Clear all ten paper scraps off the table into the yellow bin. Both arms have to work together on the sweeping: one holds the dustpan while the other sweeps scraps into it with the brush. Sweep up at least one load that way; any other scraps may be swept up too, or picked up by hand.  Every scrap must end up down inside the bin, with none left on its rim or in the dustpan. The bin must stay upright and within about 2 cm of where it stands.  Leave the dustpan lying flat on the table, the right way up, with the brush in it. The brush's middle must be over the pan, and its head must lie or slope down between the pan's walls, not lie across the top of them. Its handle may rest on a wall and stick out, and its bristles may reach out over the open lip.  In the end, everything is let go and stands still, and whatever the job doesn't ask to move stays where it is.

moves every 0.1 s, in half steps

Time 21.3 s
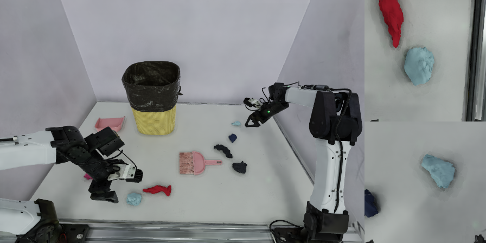C540 R591645423460586532572508569077 L451639327527596501500501400079

R453488550527560492500 L533562525519486519500
R470494566528566496500 L534560529519486519500
R484514578522562497500 L531556526511490524500
R491528580515556500500 L528554523504494526500
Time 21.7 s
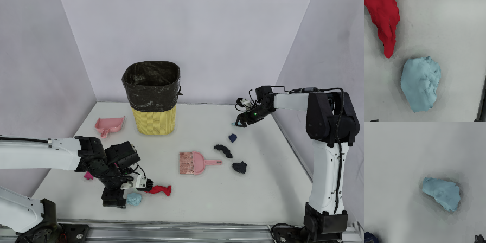C540 R582648427472584547588502548077 L454651328511599505502505400079

R498526568512540498500 L523534520501496518500
R498540561504528499500 L528518523499498511500
R499532557503518497500 L529510520498502507500
R495518560505514496500 L526510517494502508500
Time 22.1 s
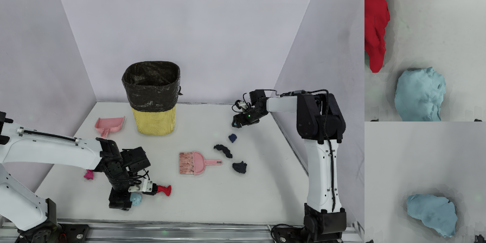C540 R581656433477584549593504537077 L456657329501600502502502400079

R496516547507510496500 L519516513494504508500
R495518533505506494500 L514514510495504504500
R495518525506504494500 L513512509
R494514527508504493500 L513510509
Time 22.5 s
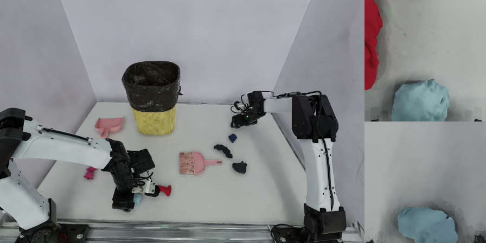C540 R581660435477585548594506535077 L456660329497600500502500400079

R494510527508504493500 L515510508
R494510527508502493500 L513512509
R495514525508502493500 L511514507
R497518524506502494500 L507516504
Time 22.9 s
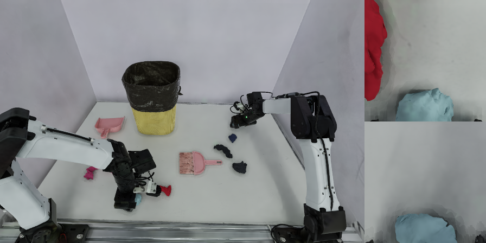C540 R581661436477584549594505534077 L457661330498600501502501400079

R498520520506502494494 L505514503498502499494
R498520515504502493494 L502512501498502501494
R498520513502502493489 L502510501498502501489
R499520509500502494489 L502510499498502501489
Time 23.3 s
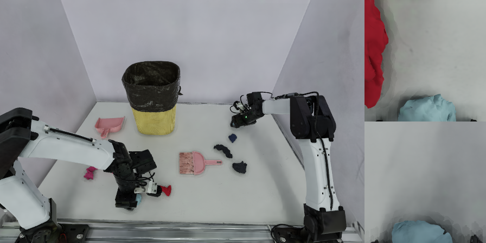C540 R581661438478583551594504534070 L458662330499600501502501400070

R499520509500502494489 L501508502498502501489
R496520507500502494489 L500508500498502501489
R495520506498502494489 L498508501498502501489
R496518499499500496489 L499506502501502502489
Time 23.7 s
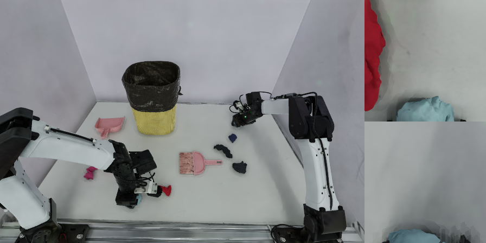C540 R581661440480582553594502533051 L458662330500600500502500400052

R496518495497500497489 L499504502501502502489
R499518490496500499489 L497504503501500502489
R503516491496500499489 L497504503501502502489
R503516489494500500489 L496504501501502502489
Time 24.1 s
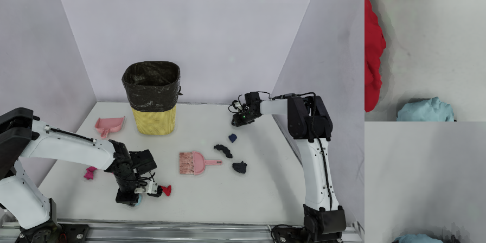C540 R580661440479582554594501534038 L458662330500600500501500400039

R505516488493500498489 L496502501501502502489
R505516488493500498494 L497502503501500502489
R505516488494500500494 L496502501501502502494
R505516488494500500494 L496502501501502502494
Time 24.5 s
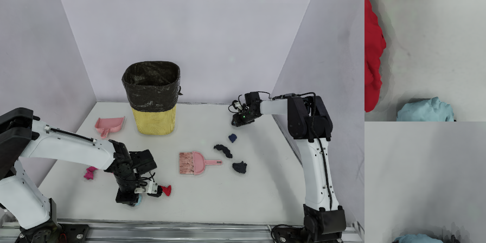C540 R580661440479582554594501534038 L458662330500600500501500400038

R505516488494500500504 L496502501501502502494
R505514488493500498500 L496502501501502502504
R495478485500500500500 L498456515502492493500
R486440481506500500500 L502408527504484484500
R469406480518498503500 L505370544506474471500
R452372481525496505500 L515342556510468459500
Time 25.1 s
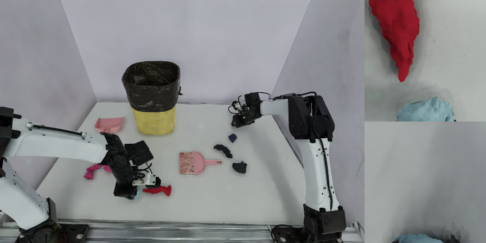C540 R578661437480583553594501534038 L458652335507600503509503400038

R437340492536494508500 L516342558511466455500
R450342515538496507500 L507394531504476472500
R470350532540498509500 L503440510497484484500
R472332540549500510500 L507436515499482482500
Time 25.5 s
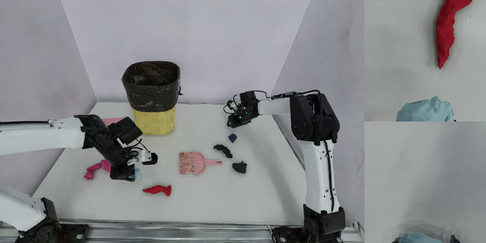C540 R570656432477582553592501538038 L459638341520598509520505402038

R481348539545502509500 L506444513499484482500
R485354538543502510500 L509446516501486483500
R486360542541502510500 L511456507502492485500
R468336539548500513500 L513430523506486477500
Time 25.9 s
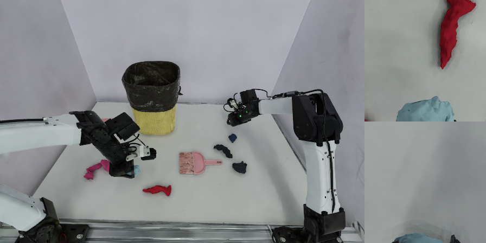C540 R570653432477580556592501538038 L458635342523597510525504403038

R469344537545500511500 L511432524506486477500
R473346533545500511500 L511434524506486479500
R480354537541500510500 L511450509504492484500
R471336534548500513500 L513428523505486475500
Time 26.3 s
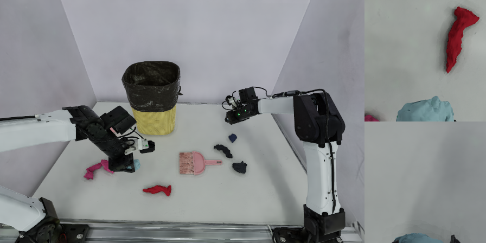C540 R566648433475577559592500539038 L459631345527595513529505404038

R475344533546500513500 L511432524506486477500
R476346532546500513500 L511434524506488479500
R483354532541500512500 L511452509505492484500
R470334532548500514500 L512428526509486474500
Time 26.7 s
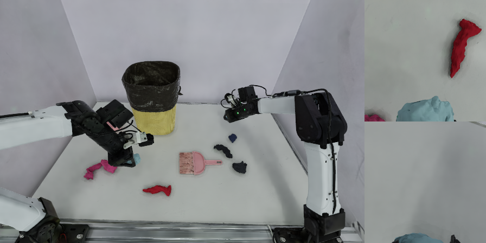C540 R564645433474574562592499540038 L459626348531594516534504406038

R471340530546500513500 L512430526508486477500
R473344529544500514500 L511432524508488477500
R482352529541500512500 L514446512507494481500
R471330528547500517500 L513424528509486474500
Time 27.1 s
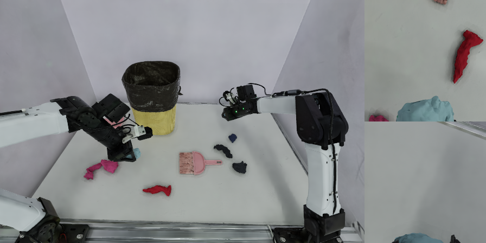C540 R561641433472571565591499541038 L459622350535592519538504407038

R475336527546500515500 L511428528509486474500
R475340527545500516500 L510430526509488476500
R482350524542500514500 L512446511509494481500
R470330524547500517500 L516420533513488473500
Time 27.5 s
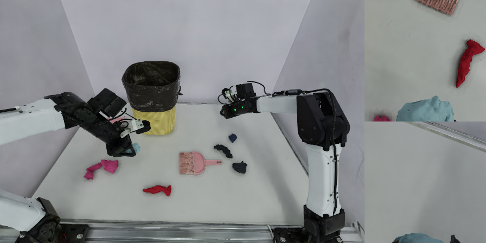C540 R558637434470567568591499542038 L459618353539590521542503409038

R474336523545500516500 L514422533513488473500
R475340520545500516500 L516424531513490475500
R484346522542500514500 L516442518511494480500
R492354523540502513500 L515452508509498483500
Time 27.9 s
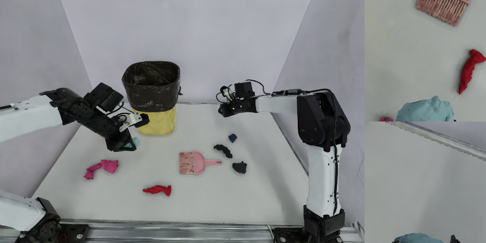C540 R555634434469565570590498543038 L459615356542588525546503411038

R473330521547500517500 L517416536516488470500
R472332519547500517500 L516418537517488472500
R474340518543500516500 L514424533515490474500
R458332513546498519500 L514414546518488469500
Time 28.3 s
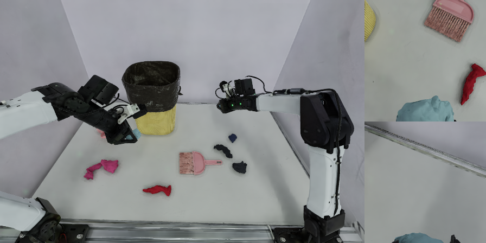C540 R552627435466558574590498543038 L460608360547583530550503413038

R471356513539498517500 L511432536513490475500
R452334513546496519500 L511400564519484465500
R462340512543496518500 L515418548517488472500
R472344513541498517500 L515434535514492477500
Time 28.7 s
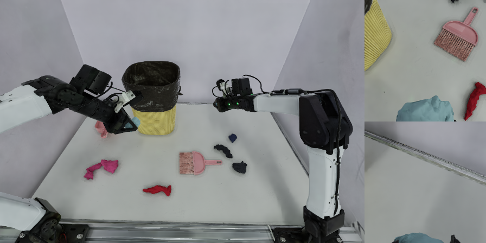C540 R547624435463554576589498545038 L460599366553576538556502417038

R486352515538500515500 L514460519508496485500
R496358516536502516500 L512474511505498490500
R473330515544500520500 L511440543513492479500
R472332513542500521500 L511440543513492479500
